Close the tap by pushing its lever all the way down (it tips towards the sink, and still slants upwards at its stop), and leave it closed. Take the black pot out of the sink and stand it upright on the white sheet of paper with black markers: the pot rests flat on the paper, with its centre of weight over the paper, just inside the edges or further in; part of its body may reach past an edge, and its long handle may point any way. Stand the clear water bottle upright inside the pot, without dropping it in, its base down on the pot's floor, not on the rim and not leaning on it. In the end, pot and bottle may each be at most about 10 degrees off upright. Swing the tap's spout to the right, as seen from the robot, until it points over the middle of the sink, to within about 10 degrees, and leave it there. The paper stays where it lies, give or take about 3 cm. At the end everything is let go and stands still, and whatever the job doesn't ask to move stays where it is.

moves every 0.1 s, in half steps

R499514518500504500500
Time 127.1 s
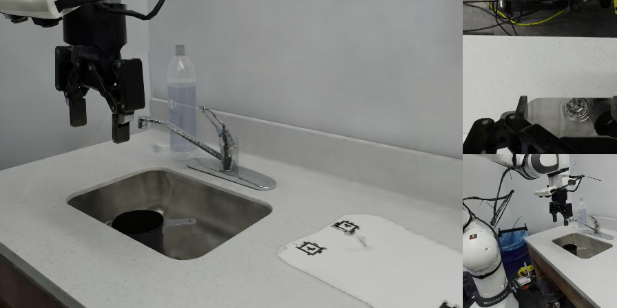C519 R456541381492600499422494562088e389453287

R498530539500510500500
R496546561501516498492
R492558577501518498492
R490566584500520500487
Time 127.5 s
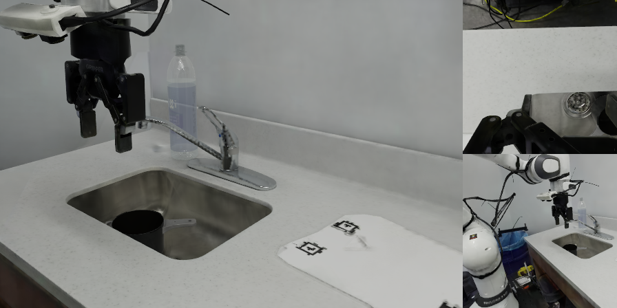C519 R456546387494600500425496566078e392451292

R489566588500522500493
R492562587502522501495
R494558587502524501496
R496556588502524501500
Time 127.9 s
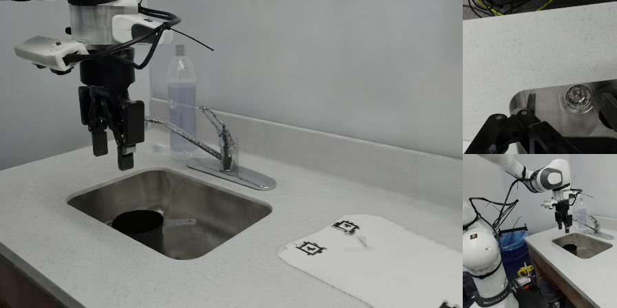C519 R455556398495600500432496573070e398450302

R495556590502524501492
R495556592502522501495
R495558592502522501492
R495558592501522502495
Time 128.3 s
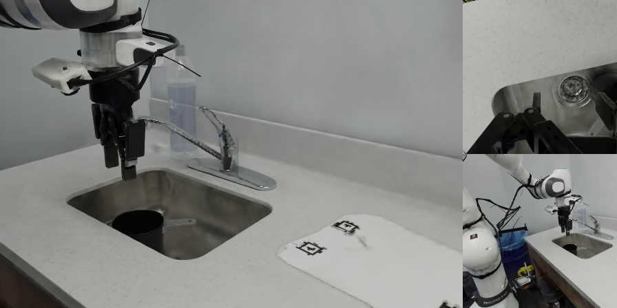C519 R454565409496600501439496579060e404449313

R497560590500522500492
R497560590500522500495
R500562589501522498493
R502564587501522498500
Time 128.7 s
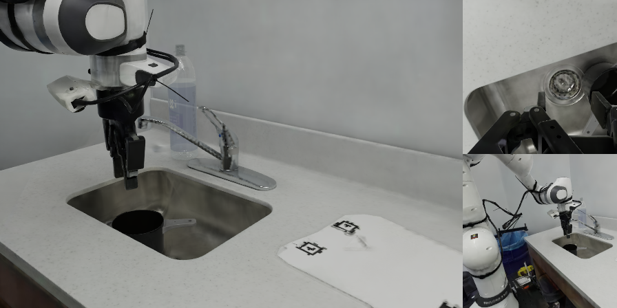C519 R453573421495600503448495585051e411451324

R503566583499522498494
R504568582499520498500
R502572579499520496500
R503574577499520496500
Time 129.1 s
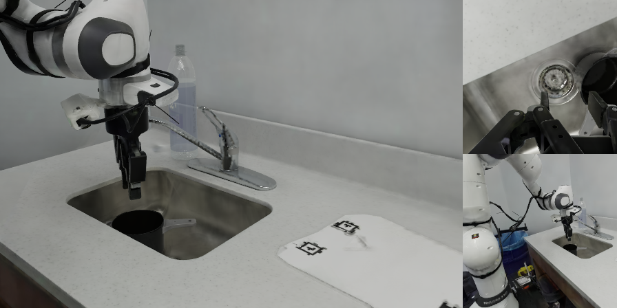C519 R452583431496600503456496590047e418455335

R504554557499514498500
R503552550501512498500
R507546545501512496500
R507544543501512496500
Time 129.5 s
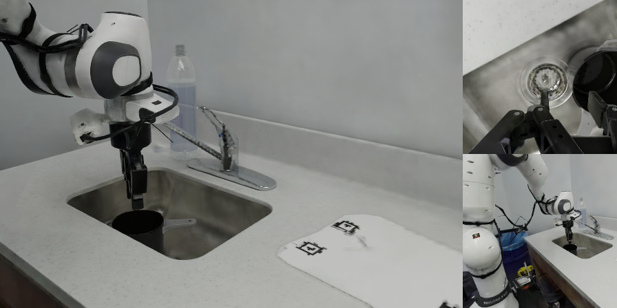C519 R452591438496600503461496592047e422460343

R506532533501508496500
R507530529499508496500
R508526525499508496500
R509524521499506496500
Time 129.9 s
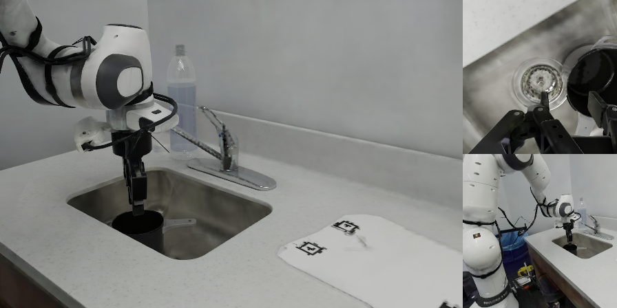C519 R451596441497600503464496593047e424463347

R510522519501506496500
R510520517501506496500
R510520517501506496500
R510518517499506496500
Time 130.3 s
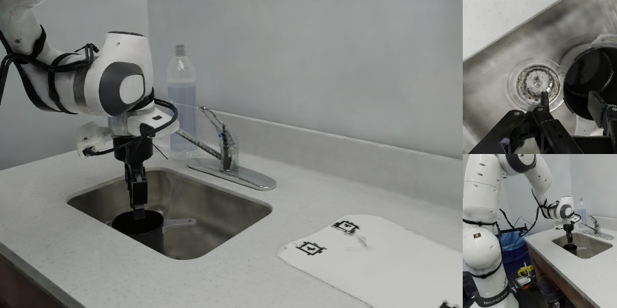C519 R451599443496600503466496594047e425464349

R511518515499504496500
R509512513499504496500
R510508509
R511504507
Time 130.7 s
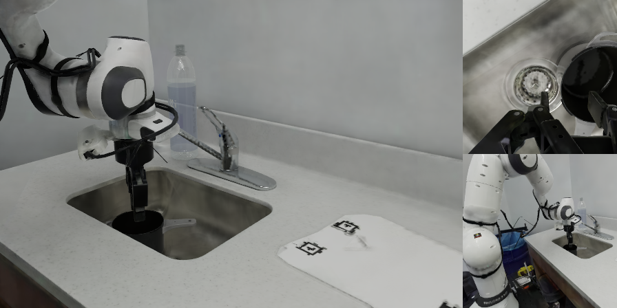C519 R451601444496600503467496594047e426466351

R509500504
R509500504
R507500504
R503500503
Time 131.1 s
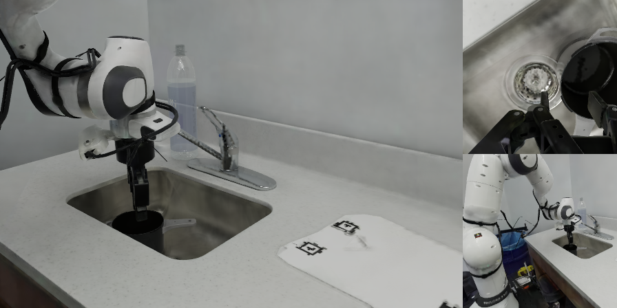C519 R452601445498600503467497594047e425466351

R502502501
hold
hold
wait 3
R500524500
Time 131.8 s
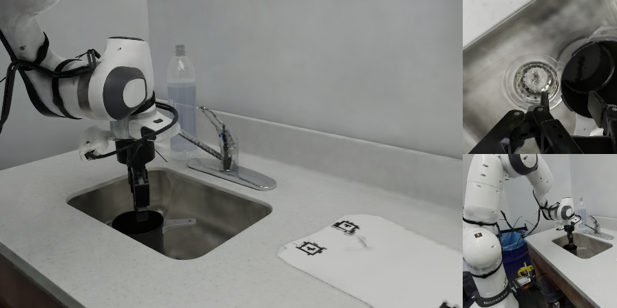C519 R452601445499600503468497595047e426466352

R501548498
R499574498
R497592495
R497590497
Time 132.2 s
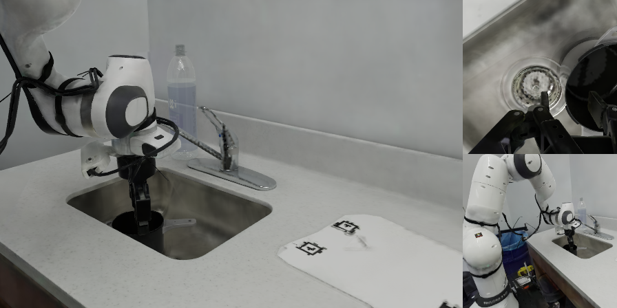C519 R452610444499600503467497594047e427470356

R499582498
R500552500500500500460
R501526504500500500460
R503506505501500498460
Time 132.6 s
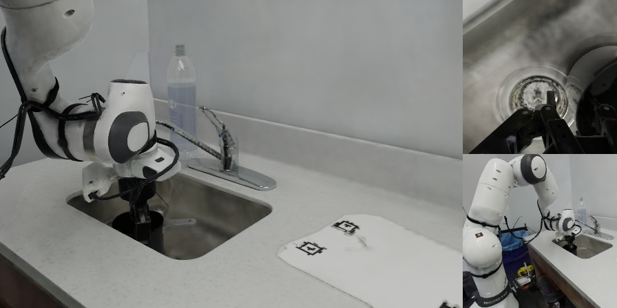C519 R452620444498600503467497594030e429475360

R503496505501500498466
R501494502500500500474
R500496500500500500484
R501496498500502500493
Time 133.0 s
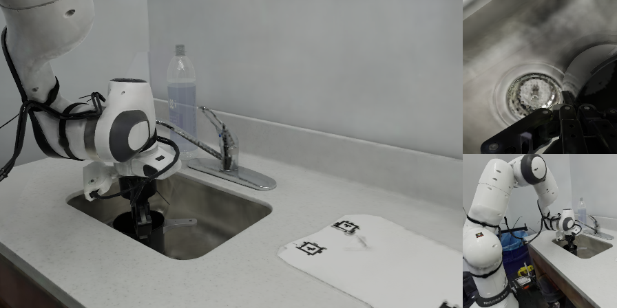C519 R452619445499600503467497594003e429475361

R499498496
R498500493
R498500493
R500500494
R500500494
R500500494
R500500494
R500476494
R500450492
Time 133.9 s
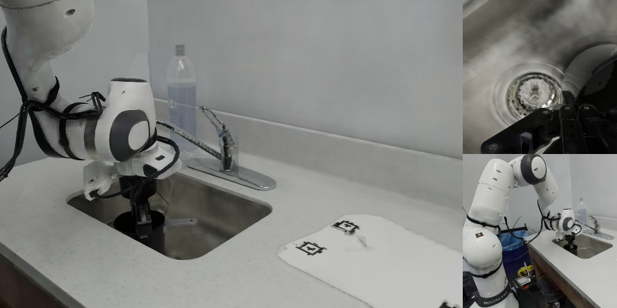C519 R453619445499600503468497595003e429474360

R505424487
R508400484
R517390473
R524390465
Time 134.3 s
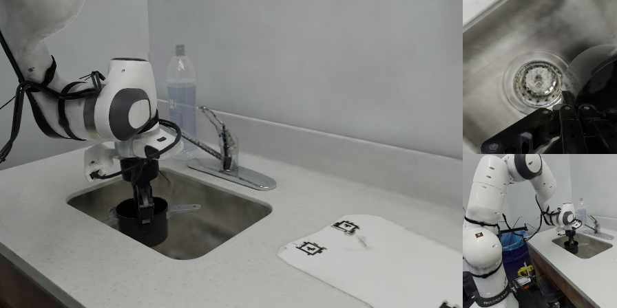C519 R455608444501600503469498595003e427469355

R532398457
R537406452501496504497
R538412448501494504497
R538414448501494504497
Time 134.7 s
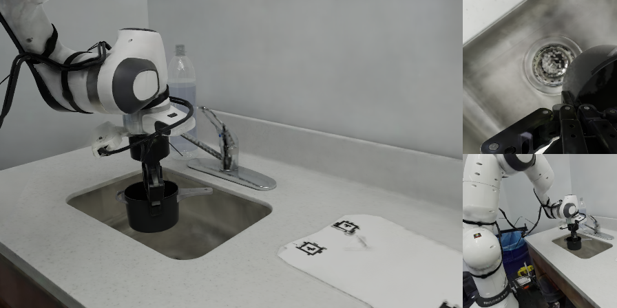C519 R462596438501600502470498595003e425463347

R538416450503494505497
R537414452503494505497
R537414452503494505497
R537414454503494505497
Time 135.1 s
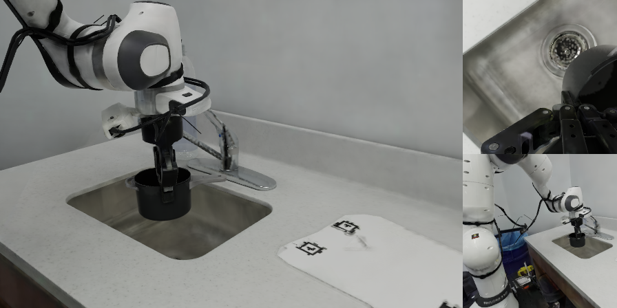C519 R470585432501600502470498595003e423459339

R537414454503494505497
R536414456503494505497
R521436468503494505497
R507458481503494505497
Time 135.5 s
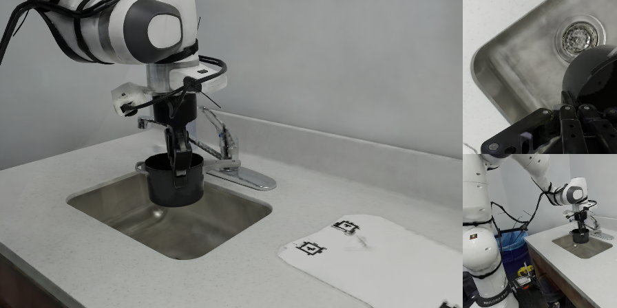C519 R476575426501600502470498595003e421456333

R494478492503494505497
R490488499503494505497
R492492500501494502497
R496492501
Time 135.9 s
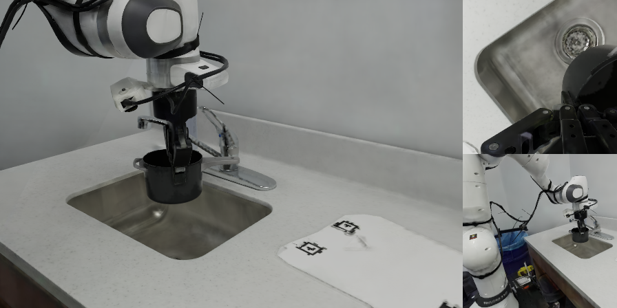C519 R476574425499600503468497595003e421455332

R498494501
R498496501
hold
hold
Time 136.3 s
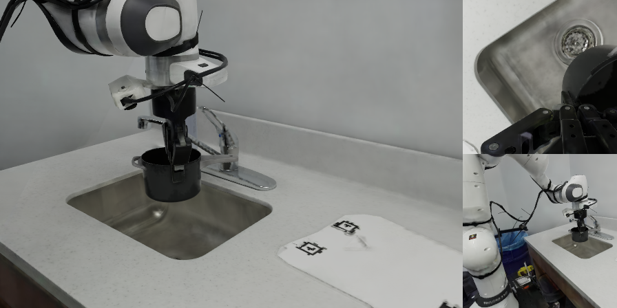C519 R475573425499600503467497594003e420455332

hold
hold
R525500492500494500497
R546500481500488500497
R571500473500480500497
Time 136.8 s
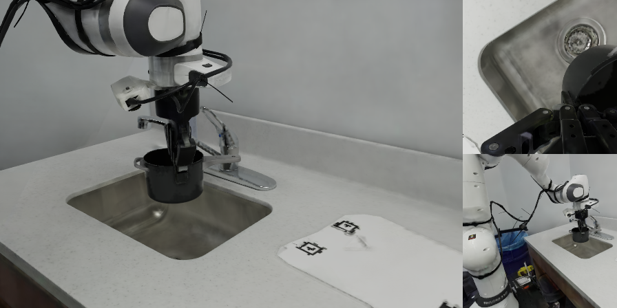C519 R478573423499600503464497593003e421455331

R587498469500478500497
R594498471500476500497
R597498476499474502497
R598502480499474502497
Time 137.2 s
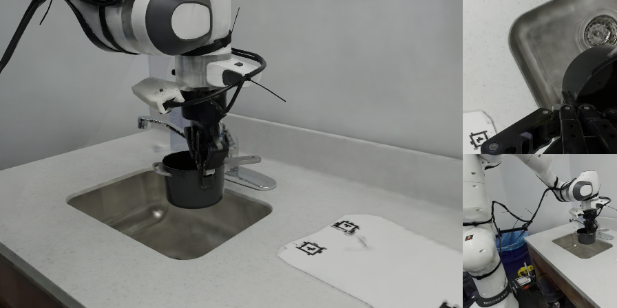C519 R490572416499600503453497588003e423455330

R600506483499474502497
R603510485499474502497
R603512485499472502497
R605512486498472501497
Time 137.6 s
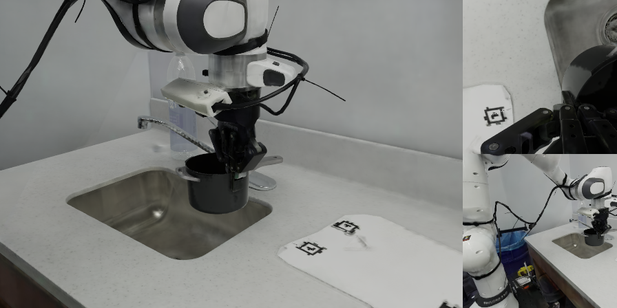C519 R503571411498600503441496581003e428456330

R605512484498472499497
R605512484498474499497
R608512483498474499497
R608512483498474501497
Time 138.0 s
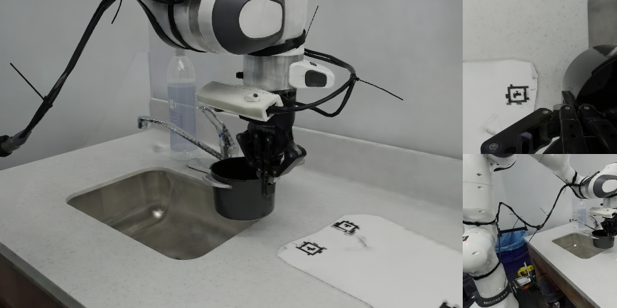C519 R516571406498600503431497572003e433459332

R608512483498474501497
R610512483498474501497
R610514483500472500497
R610514483500472500497
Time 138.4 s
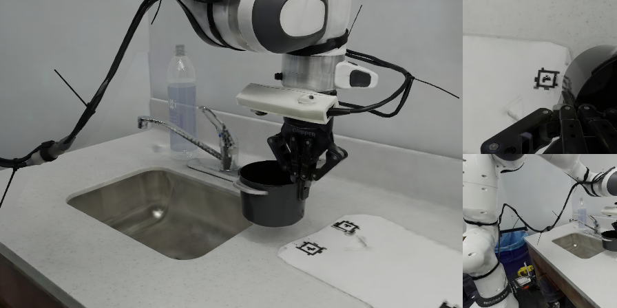C519 R529571401498600503422496562003e440462333

R610514481498472499497
R610514481498474501497
R610516481498474501497
R612516482498474499497
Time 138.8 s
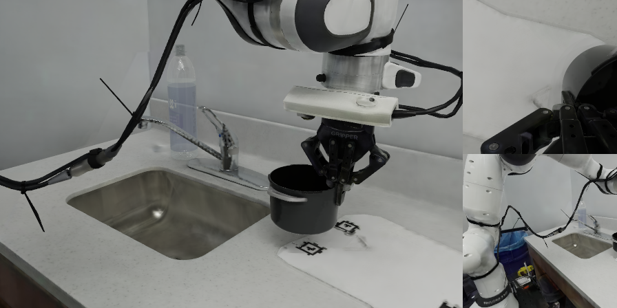C519 R542570395497600503414496551003e447467333

R612518482498474499497
R613518480498472499497
R613518480498472499497
R615522480498472499497
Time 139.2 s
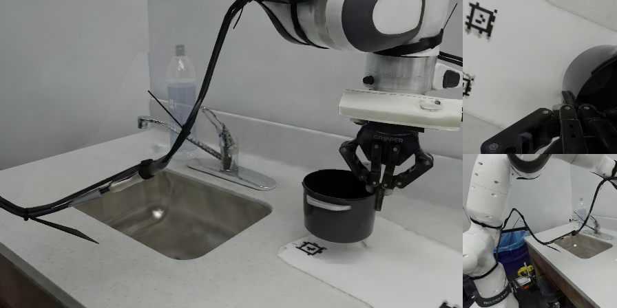C519 R555570390497600503408496538003e454473334

R608526483496474499497
R587528490496480499497
R575536497496482499497
R564542500496482499497
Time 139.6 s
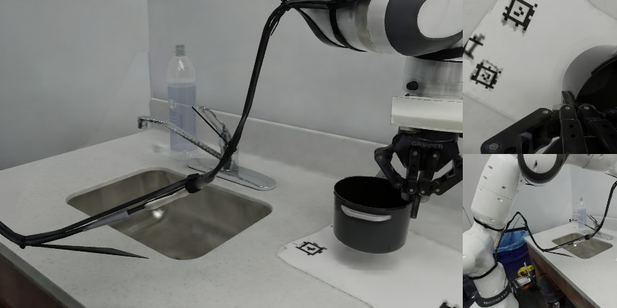C519 R565571387496600503404496529003e461480334

R556544500496482499497
R550544499496484499497
R543538501496488499497
R534536503497492497497
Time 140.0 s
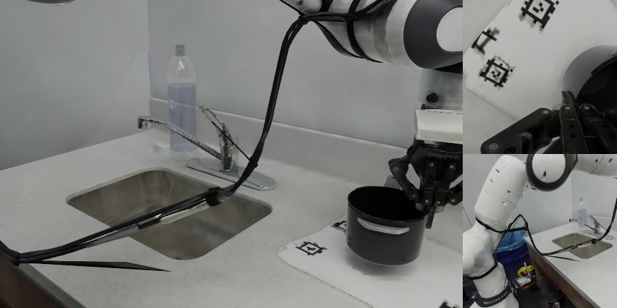C519 R570574385496600503403495522003e465485335

R528536505497494497497
R521538506497496497497
R521540506497496497497
R521540506497496497497
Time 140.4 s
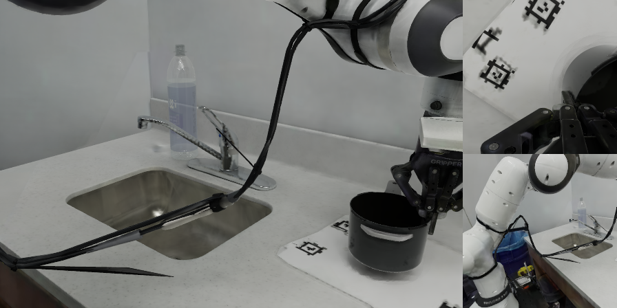C519 R570577385495600502402495520003e466486335

R523536508497498497497
R523530508497498495497
R523526508497498495497
R521522507497498495497
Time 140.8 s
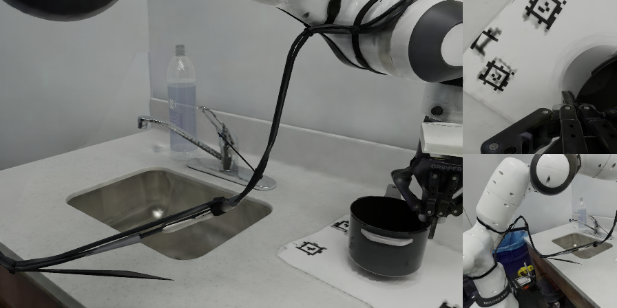C519 R571578385495600502402494520003e467487335

R521522507497498495497
R521522507497498495497
R519522507497498495497
R517518505497500495497
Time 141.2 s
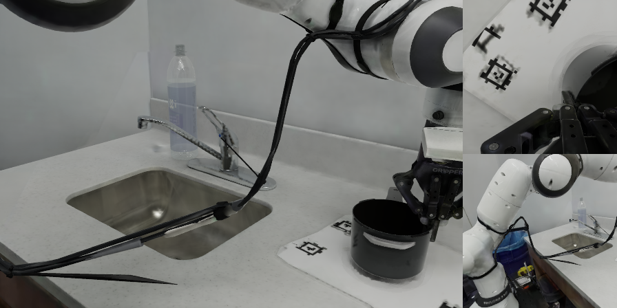C519 R572580386495600502402495519003e468489335

R512510503
R506502502
R502496501
R498496499
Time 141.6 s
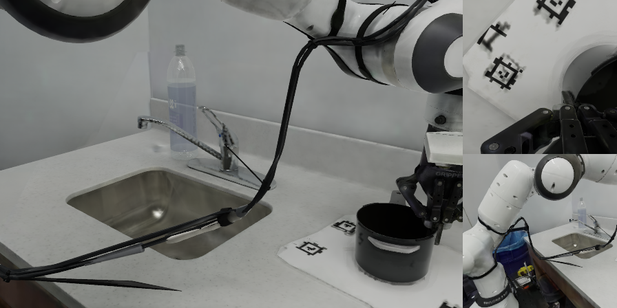C519 R574581386497600501402497518003e469491336

R496498501
R496498499
R496498499
R497498497
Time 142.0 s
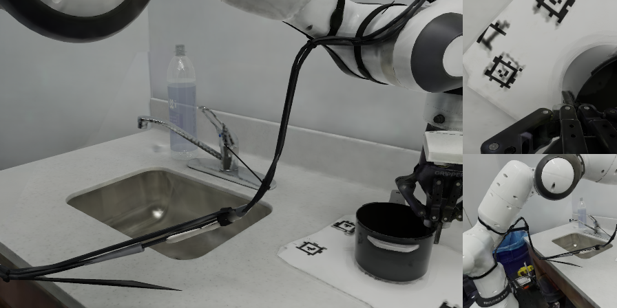C519 R574581386497600501402497519003e468491336

R497498497
R497498497
R497498497
R497498497
R497498497
R497498495
R497498495
R497498497
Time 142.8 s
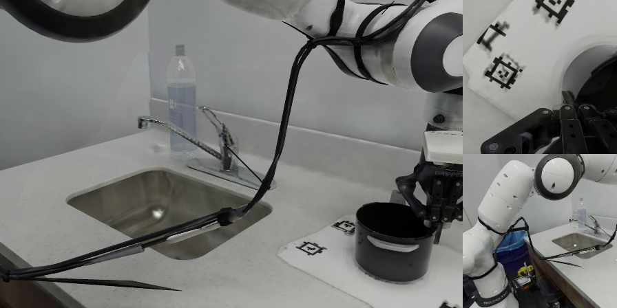C519 R574581386497600501402497520003e468491336

R497498497
R496498499
R496498499
R496502499
R496506499
R496508499
R498508499
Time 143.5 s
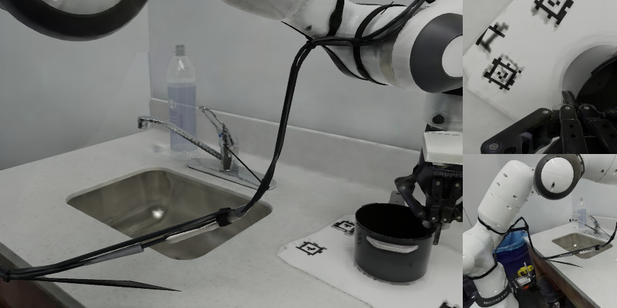C519 R573581386497600501402497519003e468490336

R500506500
R500506500
R500506500500500500532
R500504500500500500532
